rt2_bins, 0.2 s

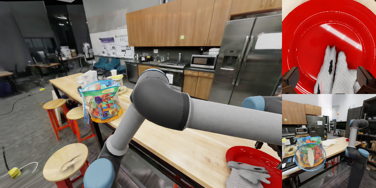R 399 -589 108, 0 0 -100, -85 -52 0, 85. Camera -133 -303 588, 77 47 -43, 50 -87 -6

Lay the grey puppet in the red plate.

0 128 128 128 128 128 128 0
